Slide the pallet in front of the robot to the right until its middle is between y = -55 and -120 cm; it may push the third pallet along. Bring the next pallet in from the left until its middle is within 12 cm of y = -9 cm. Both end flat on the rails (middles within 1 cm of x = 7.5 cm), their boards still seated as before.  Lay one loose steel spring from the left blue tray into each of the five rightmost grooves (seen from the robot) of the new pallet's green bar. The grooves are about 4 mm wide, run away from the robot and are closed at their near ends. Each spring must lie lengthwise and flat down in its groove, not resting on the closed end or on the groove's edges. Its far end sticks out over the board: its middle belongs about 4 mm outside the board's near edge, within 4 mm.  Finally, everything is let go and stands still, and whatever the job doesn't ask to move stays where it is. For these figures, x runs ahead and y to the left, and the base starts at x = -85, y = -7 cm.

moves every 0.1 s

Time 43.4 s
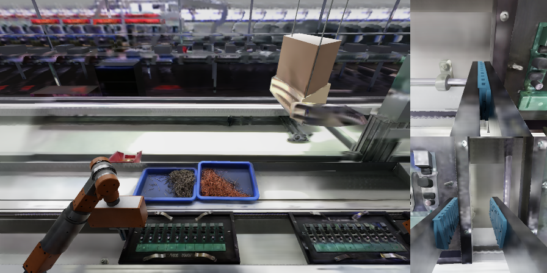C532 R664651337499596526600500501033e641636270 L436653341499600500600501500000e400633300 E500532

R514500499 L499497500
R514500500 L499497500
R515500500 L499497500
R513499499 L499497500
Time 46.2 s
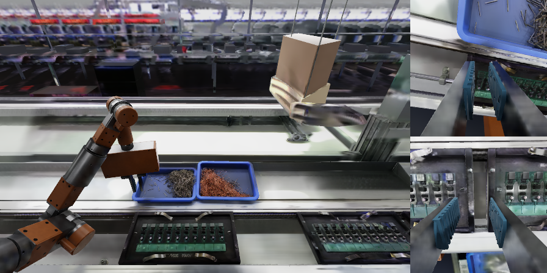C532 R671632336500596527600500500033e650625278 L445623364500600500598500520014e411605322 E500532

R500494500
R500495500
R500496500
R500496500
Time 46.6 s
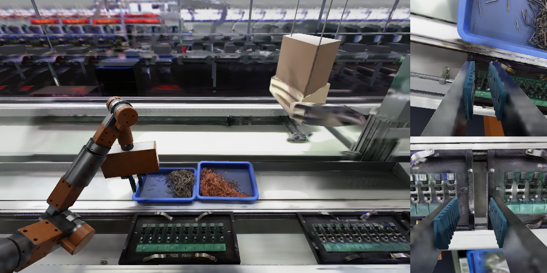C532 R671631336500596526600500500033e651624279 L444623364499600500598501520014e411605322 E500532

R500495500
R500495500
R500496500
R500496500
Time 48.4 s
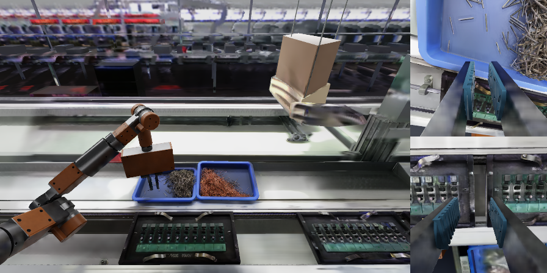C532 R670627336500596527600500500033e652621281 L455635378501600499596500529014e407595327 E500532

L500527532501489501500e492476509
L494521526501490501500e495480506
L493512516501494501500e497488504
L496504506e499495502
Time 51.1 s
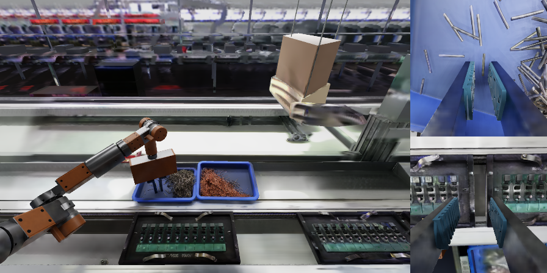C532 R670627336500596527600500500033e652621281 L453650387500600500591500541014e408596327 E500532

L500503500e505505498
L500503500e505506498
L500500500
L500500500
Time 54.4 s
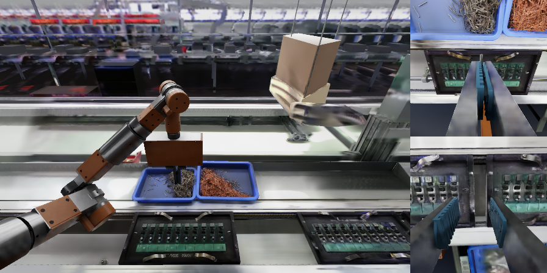C532 R671627336500596527600500500033e652621281 L479613363499600501600501501001e429587328 E500532

hold
hold
L506510495e506508496
L523535481499500502500e521530485
L543560461499501503500e538551470
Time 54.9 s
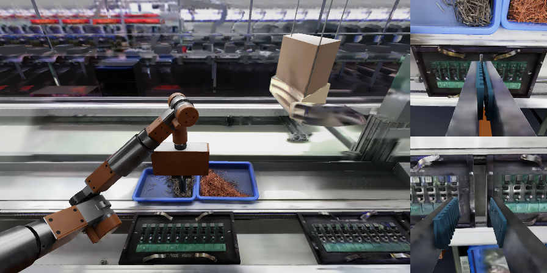C532 R670627336500596527600500500033e652621281 L485623357497600501600503501001e435595323 E500532

L556567444e547560456
L559559436499501498500e548556448
L552541441499500497500e542543450
L533522461499500497500e527524466
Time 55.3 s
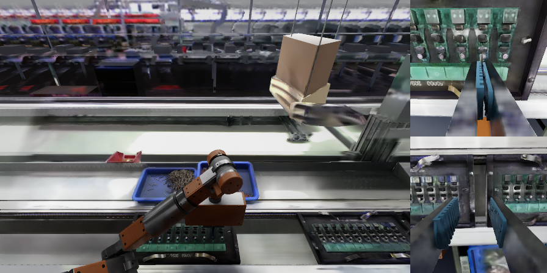C532 R671627336500596527600500500033e652621281 L507644334499600501600501501001e452615305 E500532

L514508483e510509487
L502502496
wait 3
L501502500
L502505500
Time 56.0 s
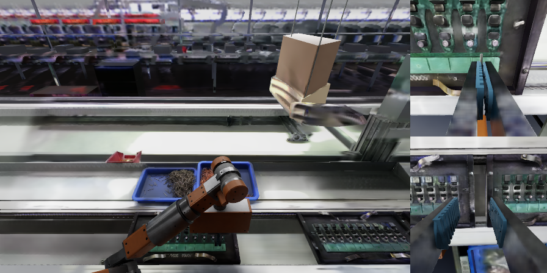C532 R671627336500596527600500500033e652621281 L510646332500600501600500501001e454618302 E500532

L501505499
L501505499
L502504499
L501503499
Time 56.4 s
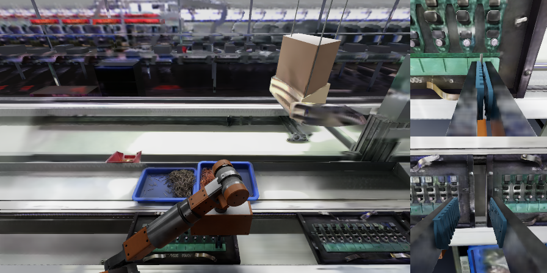C532 R671627336500596527600500500033e652621281 L510647331500600501600500500001e454618301 E500532

L501503500e497498504
L502504500e497498504
L502503501
L503503500
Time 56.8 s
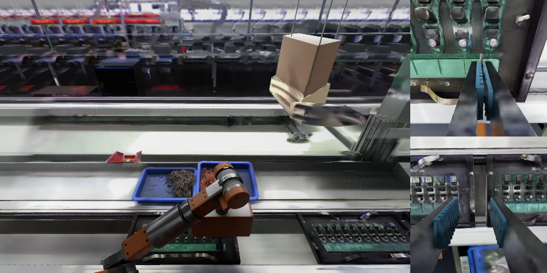C532 R671627336500596527600500500033e652621281 L511649331500600500600500501001e453618302 E500532

L503503499
L501501499
L502501500
L504501500
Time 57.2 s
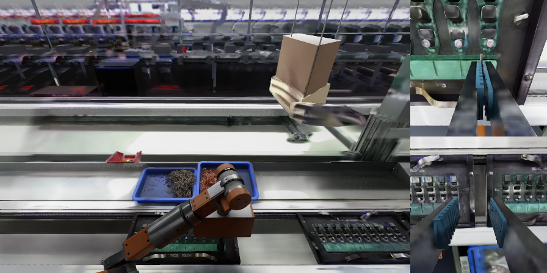C532 R671627336500596527600500500033e652621281 L512650331500600500600500501001e453618302 E500532

L504501499
L502500500
hold
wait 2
L502500500
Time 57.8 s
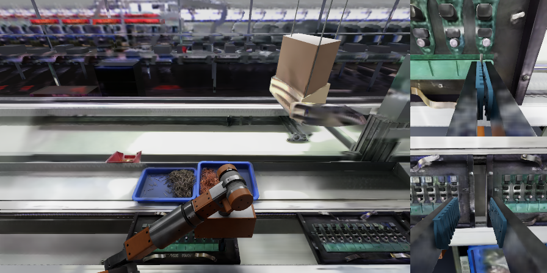C532 R671627336500596527600500500033e652621281 L513650331500600500600500501001e454618302 E500532

L504500500
L503500499
hold
hold
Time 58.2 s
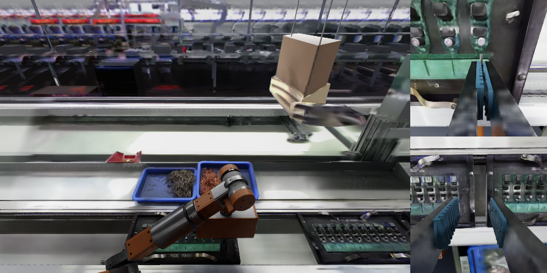C532 R671627336500596527600500500033e652621281 L514650331500600500600500501001e455618302 E500532

hold
hold
L500500500500500500514
L500500500500500500514
L500499501500500500507
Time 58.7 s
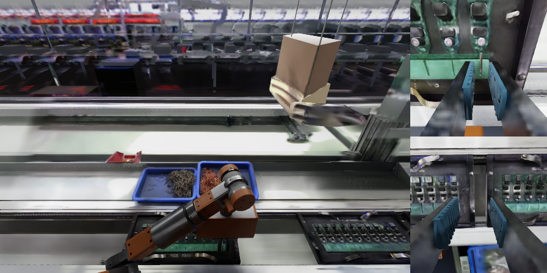C532 R671627336500596527600500500033e652621281 L514650331500600500600500501014e455617302 E500532

hold
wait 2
L500489500
L500478500
L501485500
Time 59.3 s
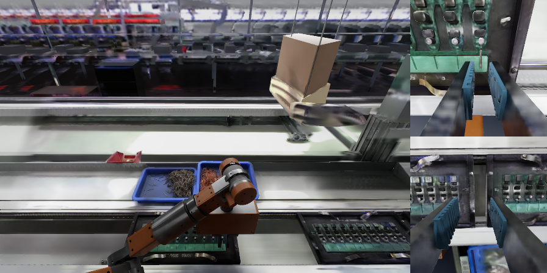C532 R671627336500596527600500500033e652621281 L514645331500600501600500500014e456615303 E500532

L501497500
hold
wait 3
L500494500500500500495
L500488500500499500495
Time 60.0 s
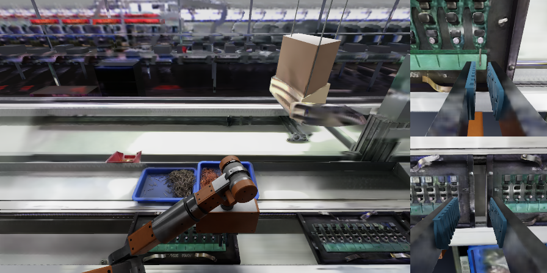C532 R671627336500596527600500500033e652621281 L514644331499600500600501501011e456614303 E500532

L492480506500498500500
L485475512500497500500
L478474518500496500500e487484520
L473474521500496500500e480484523
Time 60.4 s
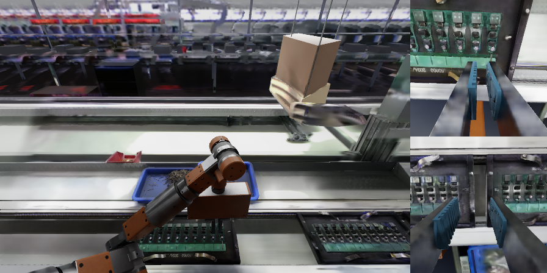C532 R671627336500596527600500500033e652621281 L507633336499600500600501505009e454609309 E500532

L470474524501495500500
L471474522501495500500
L471474522500496500500
L471474522500496500500e479481520
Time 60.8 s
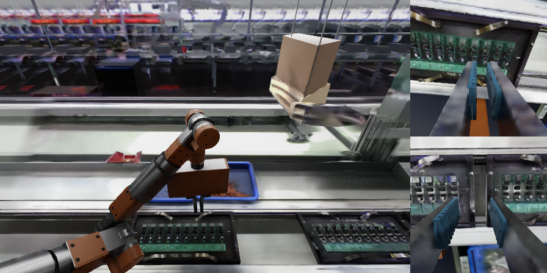C532 R671627336500596527600500500033e652621281 L494622345499600499599501512009e447602316 E500532

L470474522501496500500e478480519
L469474523501495500500
L471474522500495500500
L471474522500496500500
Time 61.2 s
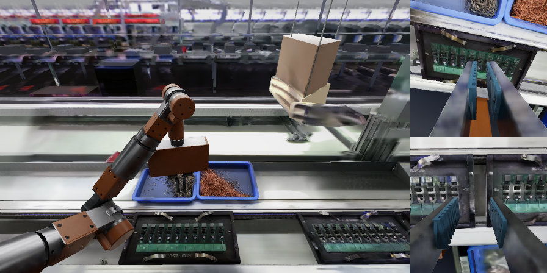C532 R671627336500596527600500500033e652621281 L481611355500600500598500519009e440595322 E500532

L483485513
L496496504
hold
hold
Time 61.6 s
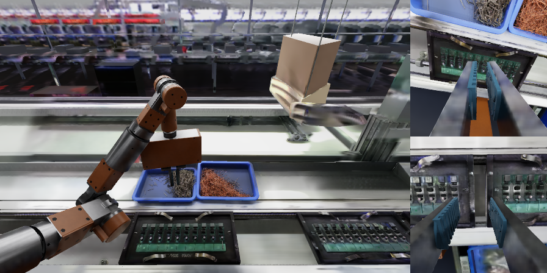C532 R671627336500596527600500500033e652621281 L477608357499600500598501521009e436592324 E500532

hold
L497505504e494501501
L489517515500499500500e478503505
L476533529501497501500e458504509
L462546537500495501500e442505509
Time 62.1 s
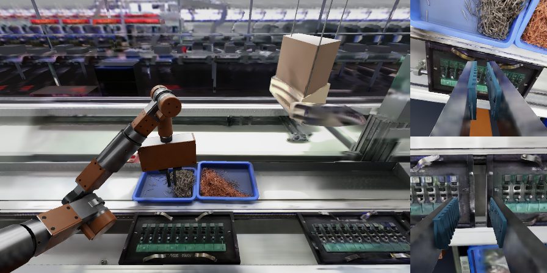C532 R671627336500596527600500500033e652621281 L472619366500600501597500523009e424593326 E500532

L449554539499494501500e433503506
L440555538500492501500e432501502
L436550532500492501500e437499498
L443540523499493501500e450497496
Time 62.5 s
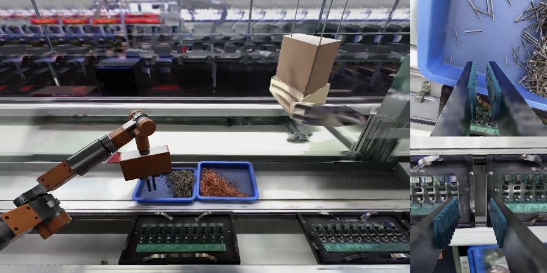C532 R670627336500596527600500500033e652621281 L447641381500600500595500533009e399593327 E500532

L463524513500495501500e470497496
L485508504e488499498
L497501500
hold
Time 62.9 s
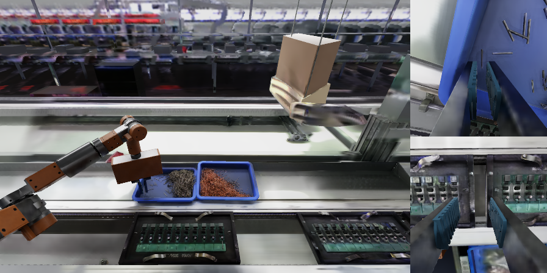C532 R670627336500596527600500500033e652621281 L441645383499600500593501535009e392593326 E500532

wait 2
L500502500
L500503500
L500504500
L500504500e506510497
L500504500e507511497
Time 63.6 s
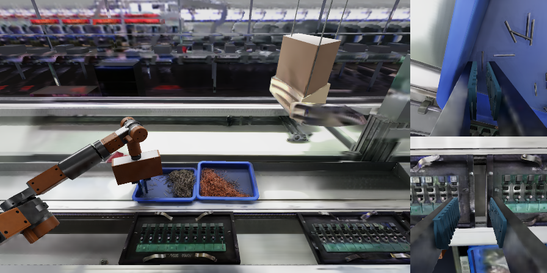C532 R670627336500596527600500500033e652621281 L441647383499600501594501535009e393595325 E500532

L502505500
L500503500
hold
hold
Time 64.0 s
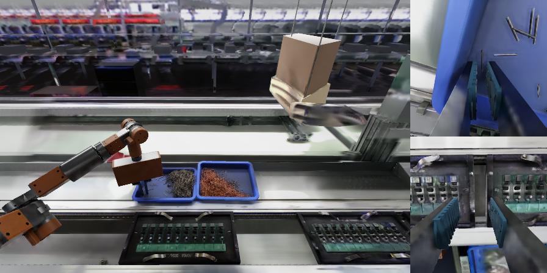C532 R670627336500596527600500500033e652621281 L441648382499600500594501535009e394596325 E500532

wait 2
L500502500
L501503501
L501504501
L500503501
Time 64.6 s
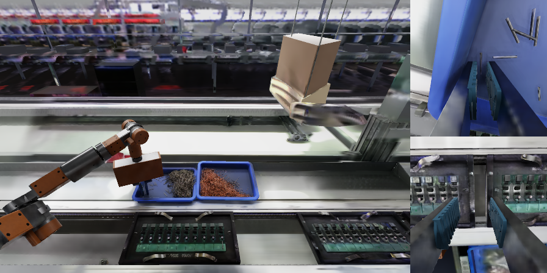C532 R670627336500596527600500500033e652621281 L441649383499600500594501535009e394597325 E500532

L500503500
L500503500
L500503500
L500503500e504506498
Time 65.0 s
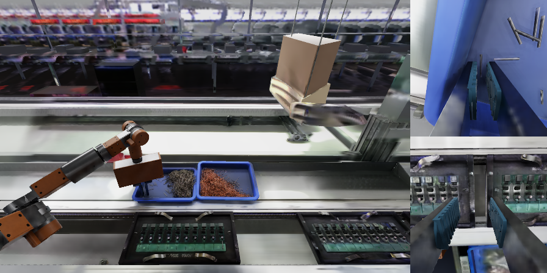C532 R670627336500596527600500500033e652621281 L441650383499600500594501535009e394597325 E500532

L500503500e504506498
L500500500
L500500500
L501501499
L500499499
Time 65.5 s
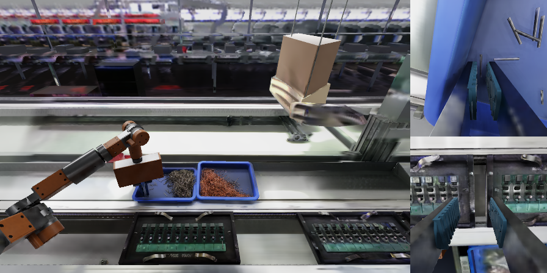C532 R670627336500596527600500500033e652621281 L441650383499600501594500535009e395598324 E500532

L499498500
hold
hold
L500500500500500500491
L500500500500500500491
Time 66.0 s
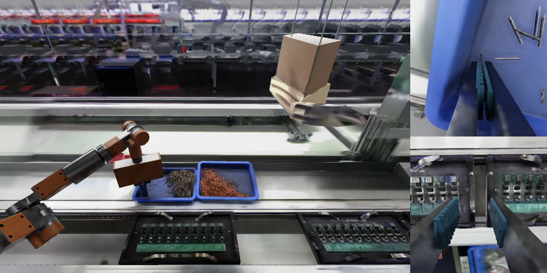C532 R670627336500596527600500500033e652621281 L441650383499600500594501535001e395598324 E500532

hold
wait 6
L500494500
L500488500
L500477500
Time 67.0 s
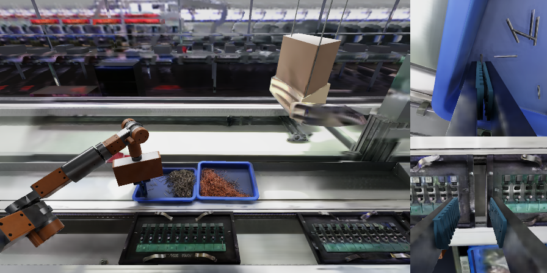C532 R670627336500596527600500500033e652621281 L441647383499600500594501535001e395597325 E500532

L500468500
L508469495500504500499
L515473489500508500499
L522474483500509499499
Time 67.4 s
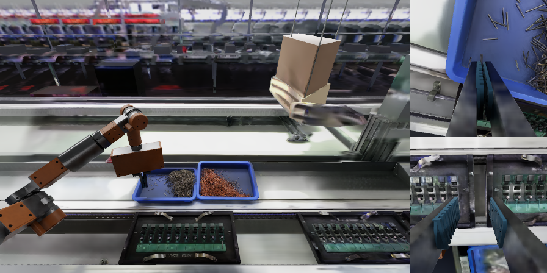C532 R670627336500596527600500500033e652621281 L445634379499600499596501528001e397591327 E500532

L526475479500509500499e519501502
L528475478501509500499e523501502
L530475478500509499499
L528475478500509500499
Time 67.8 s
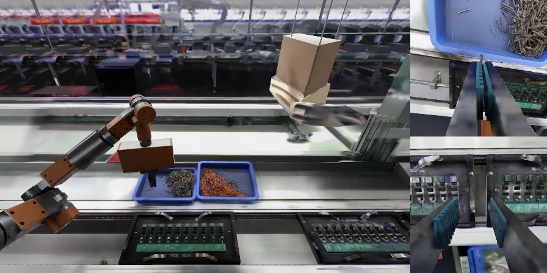C532 R670627336500596527600500500033e652621281 L457623369499600499599501514001e406590329 E500532

L527475478501509500499
L528475478500509499499e528497501
L528474477500509499499e532497500
L517486487500505500499
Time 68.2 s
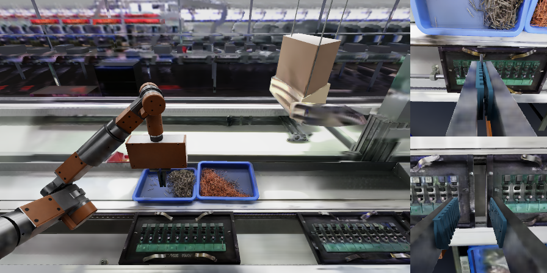C532 R671627336500596527600500500033e652621281 L468613360500600500600500502001e416588329 E500532

L505497498
hold
hold
hold
L504507497e504507498
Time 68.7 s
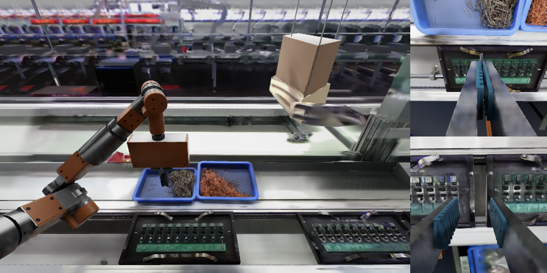C532 R670627336500596527600500500033e652621281 L469613360499600500600501501001e419589328 E500532

L516525490500501501499e516523491
L531544479499501502499e531540482
L543556466e542551471
L550557457499501501499e548554461
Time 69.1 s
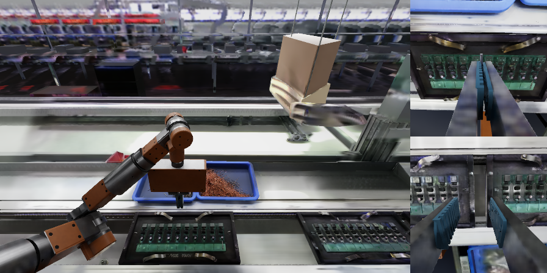C532 R670627336500596527600500500033e652621281 L483632350497600500600503501001e431605320 E500532

L552550452499501499499e549550455
L548537452e543540455
L538525460500500498499e534528462
L523513475e520517475
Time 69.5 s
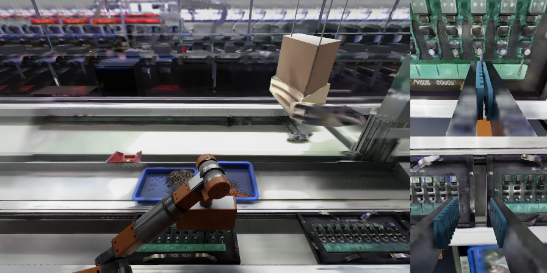C532 R671627336500596527600500500033e652621281 L501646333498600501600502501001e448620304 E500532

L509505489e508506490
L502501498
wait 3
L501502500
L502504499
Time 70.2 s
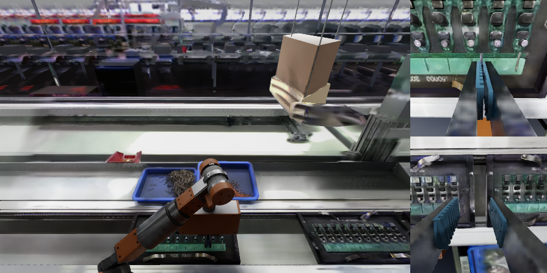C532 R671627336500596527600500500033e652621281 L502647332499600500600501501001e450621302 E500532

L502505499
L501503500
L501502500
L502503500
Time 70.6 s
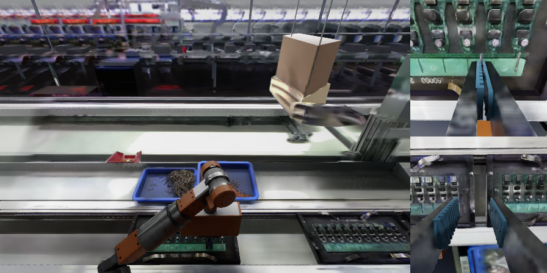C532 R671627336500596527600500500033e652621281 L503648331499600500600501501001e450622301 E500532

L502504500
L502503500
L502502500
L503502500
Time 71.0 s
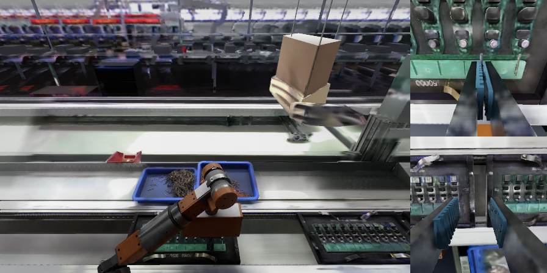C532 R671627336500596527600500500033e652621281 L504650332499600500600501501001e450622301 E500532

L503502500
L502501500
L503501500
L504501500
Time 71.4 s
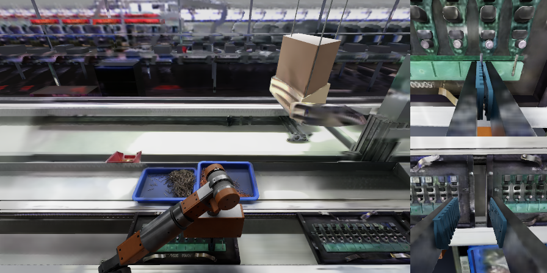C532 R671627336500596527600500500033e652621281 L505650332499600500600501501001e450622301 E500532

L504500500
L502500500
hold
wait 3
L502500500
